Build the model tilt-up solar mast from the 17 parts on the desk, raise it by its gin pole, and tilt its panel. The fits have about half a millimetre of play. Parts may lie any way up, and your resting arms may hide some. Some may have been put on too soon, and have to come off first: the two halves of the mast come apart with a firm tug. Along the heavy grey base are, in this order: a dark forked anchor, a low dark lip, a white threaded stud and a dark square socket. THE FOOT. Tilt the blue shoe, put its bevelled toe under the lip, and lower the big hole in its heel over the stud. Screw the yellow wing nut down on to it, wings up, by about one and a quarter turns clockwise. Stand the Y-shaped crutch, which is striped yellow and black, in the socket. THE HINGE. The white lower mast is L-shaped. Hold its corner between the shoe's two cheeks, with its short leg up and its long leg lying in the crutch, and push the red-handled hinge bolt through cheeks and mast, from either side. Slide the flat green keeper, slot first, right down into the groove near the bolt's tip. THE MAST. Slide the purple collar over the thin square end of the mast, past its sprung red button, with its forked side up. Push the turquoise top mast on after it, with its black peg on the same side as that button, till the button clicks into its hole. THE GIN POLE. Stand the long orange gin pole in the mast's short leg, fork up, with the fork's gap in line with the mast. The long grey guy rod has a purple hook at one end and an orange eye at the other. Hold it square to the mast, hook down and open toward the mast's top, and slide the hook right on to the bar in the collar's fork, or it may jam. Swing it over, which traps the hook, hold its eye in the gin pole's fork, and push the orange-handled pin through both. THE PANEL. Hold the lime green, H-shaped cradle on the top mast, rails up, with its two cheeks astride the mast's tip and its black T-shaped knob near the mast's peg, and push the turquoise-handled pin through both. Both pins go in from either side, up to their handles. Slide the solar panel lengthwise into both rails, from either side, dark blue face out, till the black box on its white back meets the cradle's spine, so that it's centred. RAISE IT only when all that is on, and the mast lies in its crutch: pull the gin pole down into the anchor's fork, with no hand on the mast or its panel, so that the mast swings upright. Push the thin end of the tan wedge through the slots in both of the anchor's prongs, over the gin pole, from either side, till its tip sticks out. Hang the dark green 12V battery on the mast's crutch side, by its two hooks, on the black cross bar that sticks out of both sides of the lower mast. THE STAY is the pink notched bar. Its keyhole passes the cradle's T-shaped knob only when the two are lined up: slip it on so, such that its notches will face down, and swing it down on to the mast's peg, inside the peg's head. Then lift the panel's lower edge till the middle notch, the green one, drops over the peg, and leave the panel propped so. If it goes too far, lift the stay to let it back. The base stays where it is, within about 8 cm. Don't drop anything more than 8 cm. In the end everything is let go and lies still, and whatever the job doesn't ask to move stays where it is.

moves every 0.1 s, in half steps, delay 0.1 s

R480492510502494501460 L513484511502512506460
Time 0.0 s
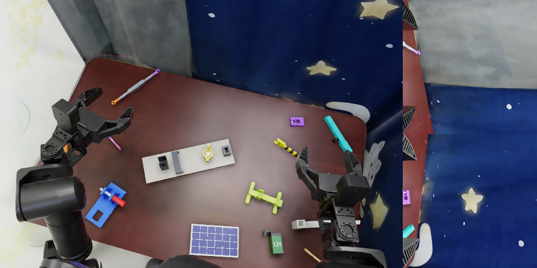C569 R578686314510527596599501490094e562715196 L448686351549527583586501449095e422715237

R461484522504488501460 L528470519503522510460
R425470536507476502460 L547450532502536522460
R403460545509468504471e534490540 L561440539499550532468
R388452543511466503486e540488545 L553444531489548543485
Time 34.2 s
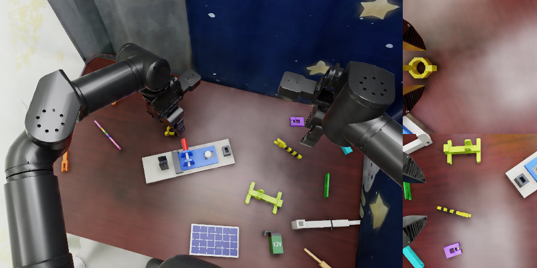C569 R570694322494599491537511592045e598621250 L477737344501600499574499432049e429637302

L498514501500500500460
L498506501500500500460
L498502501500500500461
L498502501500500500471
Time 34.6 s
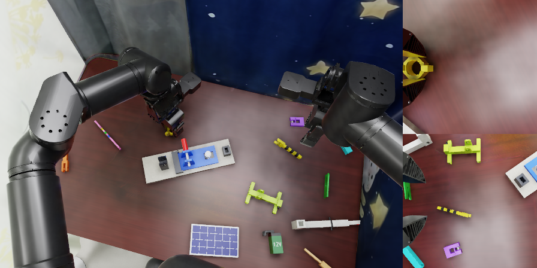C569 R570694322494599491537511592045e598621250 L477740344501600499573499432030e430638302

L498502501500500500471
L498502501498500501471
hold
hold
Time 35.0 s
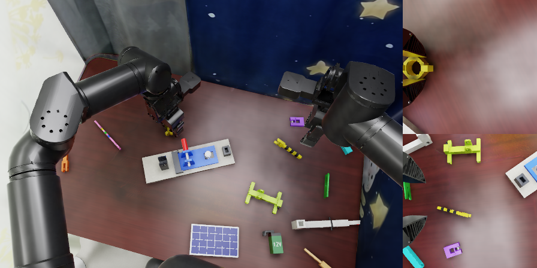C569 R570694322494599491537511592045e598621250 L477740345501600499573498432030e430638302

hold
hold
L499482498501502502490
L501462498500504500490
L520426490503516497490
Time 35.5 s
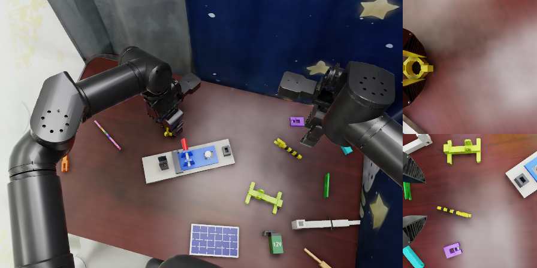C569 R570694322494599491537511592045e598621250 L477739344500600498573499431031e430637302

L533402484505526494490
L559406466506540492490
L575418451506548492490
L591458432503554495490
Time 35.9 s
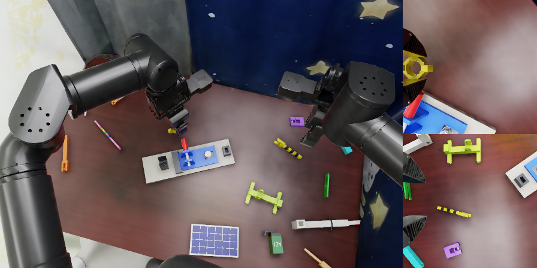C569 R570694322494599491537511592045e598621250 L484723338502600501556499417031e430629301

L598488430501558498490e554476499
L586522429499556502490e563488501
L567536445501552504490
L539534464499536504490
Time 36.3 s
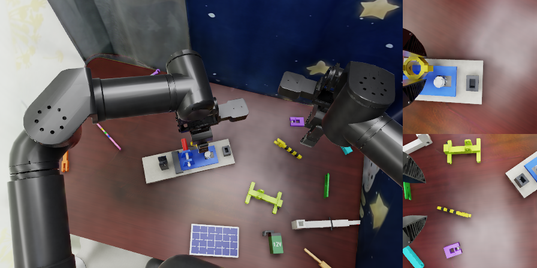C569 R570694322494599491537511592045e598621250 L502723326503600501519500402031e438626301

L522526475497524503490
L510510493498510501490
L505502494
hold
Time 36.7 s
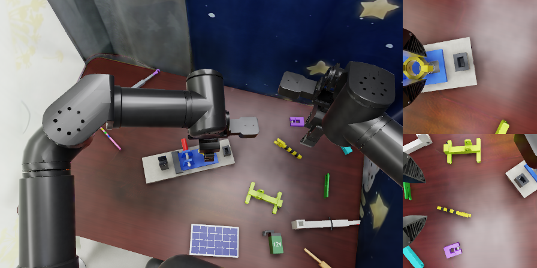C569 R570694322494599491537511592045e598621250 L506727321501600499504499400031e444627301

hold
L502496501
L502496501
hold
L502508501
L502518501
L500518500
L498510501
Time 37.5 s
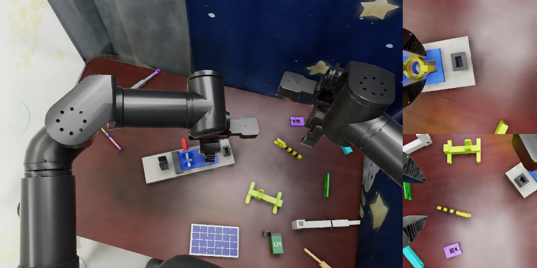C569 R570694322494599491537511592045e598621250 L506729321501600499505499400031e444628301

L501506502
L501506502
L500508500
L501506502e508494498
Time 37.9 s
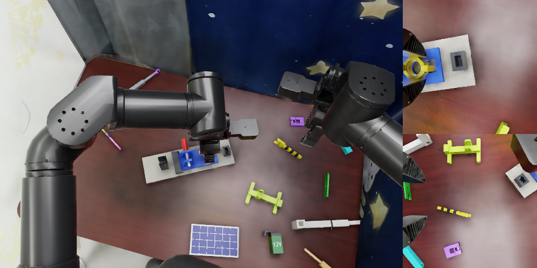C569 R570694322494599491537511592045e598621250 L506730321501600499505499400031e444629302

L499508502e508496498
L497508503
L498512501
L499516502
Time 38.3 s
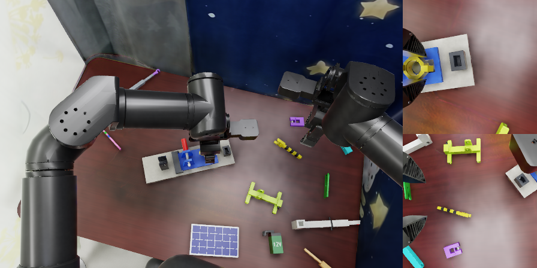C569 R570694322494599491537511592045e598621250 L507731321502600499504499400031e445628301

L499516502
L498514499
L498512499
L498512499
L498512499
L498512499
L498512499
L498512499
L498512499
L498512499
L498512499
L498512499
L498512499
L499500498
L500486500
L498482499501500498490
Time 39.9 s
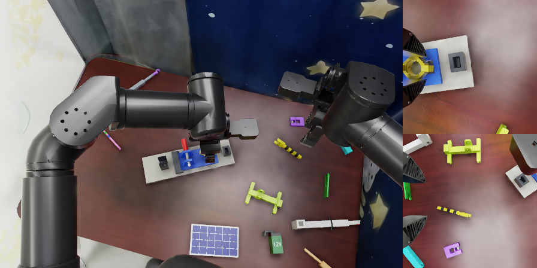C569 R570694322494599491537511592045e598621250 L507731322502600499505499400031e445628301

L496478499
L496488501
L501494502
hold
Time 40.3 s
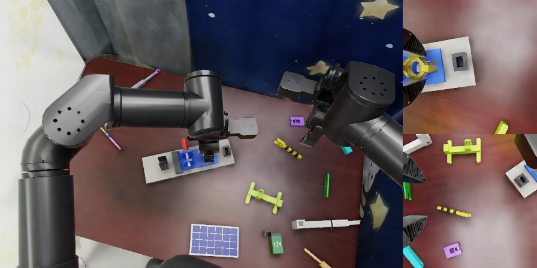C569 R570694322494599491537511592045e598621250 L506729321503600500505500400031e443627301

hold
L500506500
L500512500
L500512500
L500506500
hold
